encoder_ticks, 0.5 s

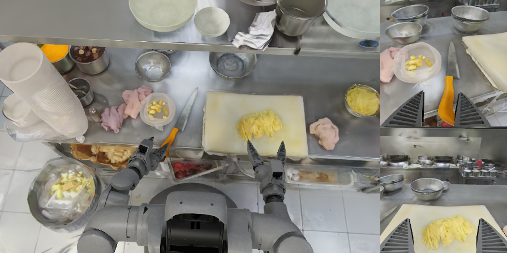R joints -127 4 9 -164 5 -17 7, 343 -261 212, 94 0 -35, 0 -100 1, 119. L joints 97 14 -3 -165 -3 68 -13, 356 161 110, 71 -24 -66, -33 -94 -1, 59. Camera -47 6 1294, 38 2 -93, 6 -100 0
601,2095,2149,187,2100,1853,2126,119,3151,2205,2012,167,2011,2823,1900,59

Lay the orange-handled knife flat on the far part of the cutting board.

601,2095,2149,187,2100,1853,2126,119,3029,2243,2064,196,2001,2946,1898,53
